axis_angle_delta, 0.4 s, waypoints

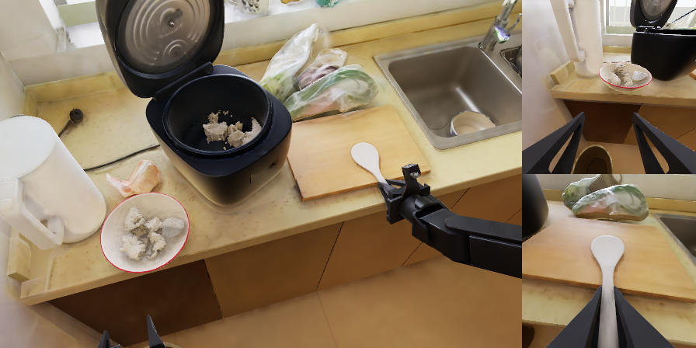R 491 -340 21, 91 10 -41, 13 -99 3, 16. L 307 253 89, 97 7 -24, 7 -100 0, 70. Camera 113 71 773, 54 -15 -83, -27 -96 0

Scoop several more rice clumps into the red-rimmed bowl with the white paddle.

right position: -0.5 0.5 2.8; rotation: 0.05 0.87 0.49 0.6; gripper: 0.0
left position: 0.0 0.0 0.0; gripper: 7.0
